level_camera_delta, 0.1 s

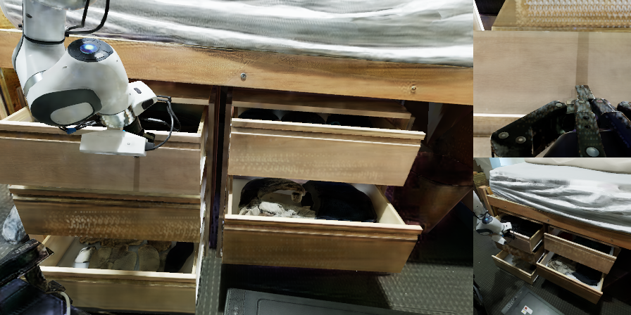R -248 407 701, 0 88 47, -100 0 1, 0. Camera -114, 4 50 87, 100 -7 0

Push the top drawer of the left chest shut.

R499505581515505500499
